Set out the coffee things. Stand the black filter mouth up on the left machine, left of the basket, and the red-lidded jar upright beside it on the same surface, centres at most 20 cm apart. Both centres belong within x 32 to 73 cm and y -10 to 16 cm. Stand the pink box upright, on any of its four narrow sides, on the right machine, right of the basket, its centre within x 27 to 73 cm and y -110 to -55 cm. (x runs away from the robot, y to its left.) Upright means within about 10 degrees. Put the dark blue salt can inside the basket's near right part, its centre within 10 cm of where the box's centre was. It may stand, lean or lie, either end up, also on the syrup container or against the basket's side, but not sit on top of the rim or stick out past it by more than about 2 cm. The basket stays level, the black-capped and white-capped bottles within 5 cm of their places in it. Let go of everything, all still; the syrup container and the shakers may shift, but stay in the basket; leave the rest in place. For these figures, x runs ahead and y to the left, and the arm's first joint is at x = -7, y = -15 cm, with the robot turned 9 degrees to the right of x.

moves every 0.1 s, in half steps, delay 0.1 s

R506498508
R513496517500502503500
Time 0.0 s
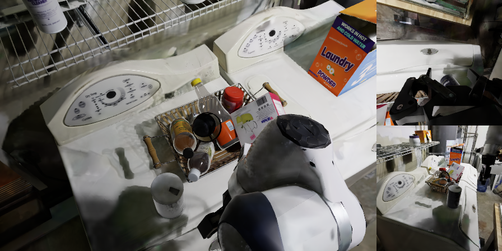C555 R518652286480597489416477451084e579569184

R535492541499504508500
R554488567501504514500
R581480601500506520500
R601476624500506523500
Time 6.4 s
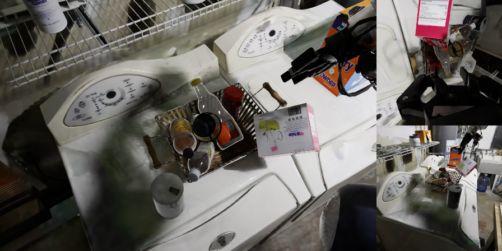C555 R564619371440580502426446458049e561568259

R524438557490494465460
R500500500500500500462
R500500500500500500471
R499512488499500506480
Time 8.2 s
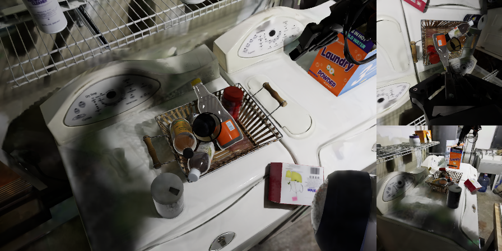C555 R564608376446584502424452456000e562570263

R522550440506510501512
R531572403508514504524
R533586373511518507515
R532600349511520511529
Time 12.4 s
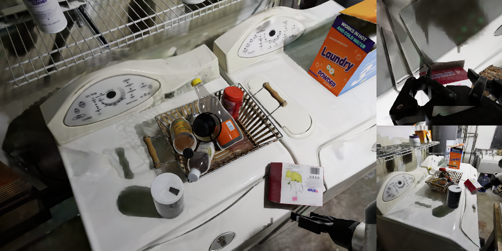C555 R582700307450570552415450486084e595569200

R506516551504494492500e530504565
R521500547505494491500e508498549
R530494542507492489500
R532492538506492488500
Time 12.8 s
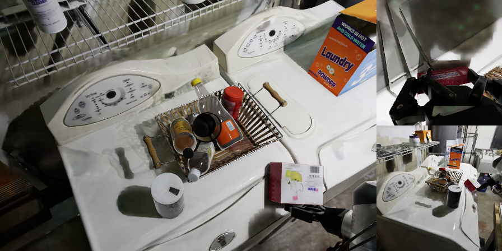C555 R582703315451571551413453482084e601570210

R528490539505490491500
R526488540505490491500
R526486540507490492500
R526486540507490492500
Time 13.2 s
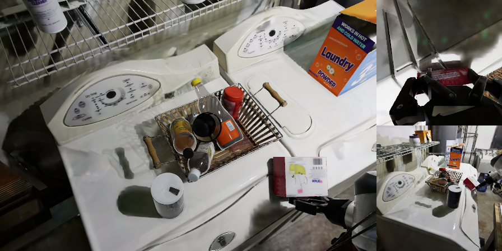C555 R586702320454572551412459478084e601569215

R526486540505490494500e496496528
R529486541505490494500e496498528
R528488539504490492500
R522490528504492495500
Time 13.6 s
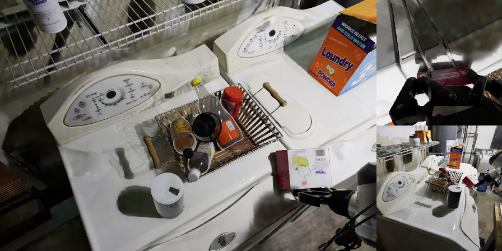C555 R591700326455573552411463475084e601569219

R517492525502494496500
R515494519500494497500
R513494517502494499500
R513492517
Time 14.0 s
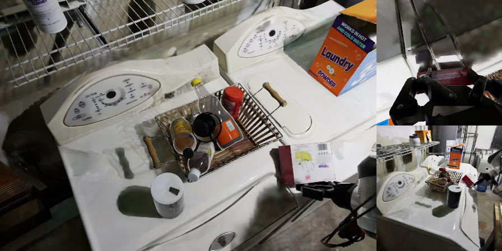C555 R593699330457573552410466473084e600569222

R508494514502496499500
R509492515
R509492515502496499500
R511492517
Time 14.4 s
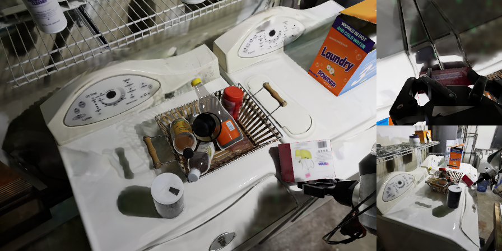C555 R595699332457574552410467472084e600569223

R510494513
R506494508
R504496505
R501496504
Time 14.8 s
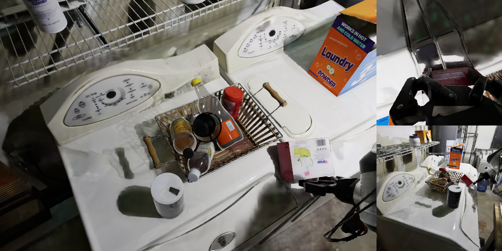C555 R596698334457574553410468471084e601569224

R500496503
R500496503
hold
hold
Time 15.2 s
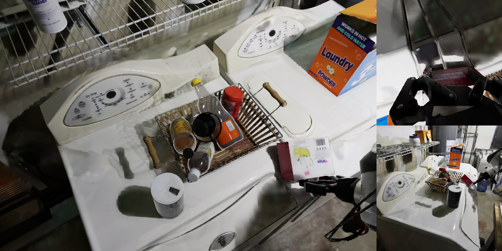C555 R596698334457574552410469470084e601569224

hold
hold
hold
hold
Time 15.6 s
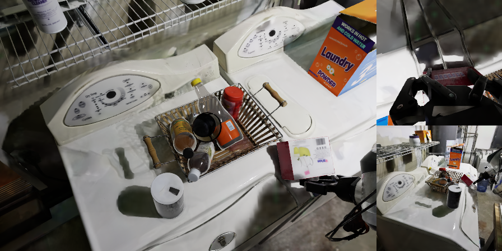C555 R596698334457574552410468470084e601569224

R505500506502500499500
R511498511
R522496521502500496500
R528494529501502494500
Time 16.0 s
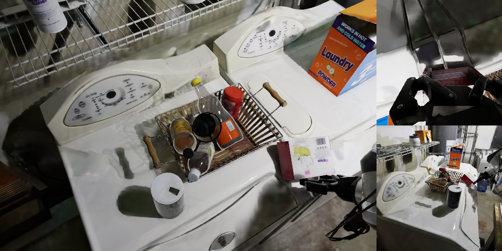C555 R597698334457574552410468470084e601569224

R534492534502502493500
R535492536502502493500
R538494536501502492500
R538494536501502492500
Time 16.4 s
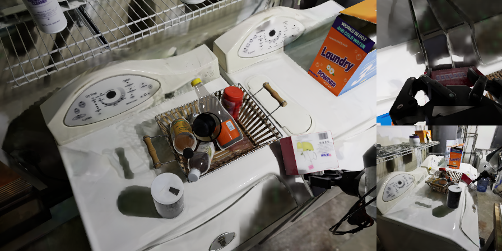C555 R602697339459574553409471470084e602570226

R537492537503500490500
R534490537504500489500
R526492530503500490500
R524494527503500490500
